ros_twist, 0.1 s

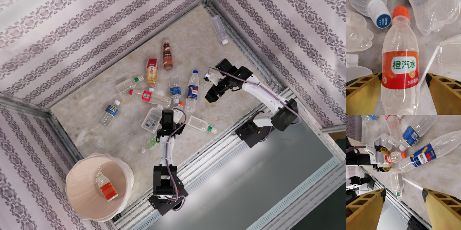R 269 -178 169, 13 58 -80, 28 -80 -54, 67. L 285 34 28, 18 -40 -90, -90 -44 1, 78. Camera 148 148 1368, 12 -9 -99, -61 -80 0

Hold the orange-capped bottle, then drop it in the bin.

right_twist: {linear: {x: 0.000, y: 0.000, z: 0.000}, angular: {x: 0.00, y: 0.00, z: 0.00}}
right_gripper: {position: 0.068}
left_twist: {linear: {x: 0.000, y: 0.000, z: 0.000}, angular: {x: 0.00, y: 0.00, z: 0.00}}
left_gripper: {position: 0.078}
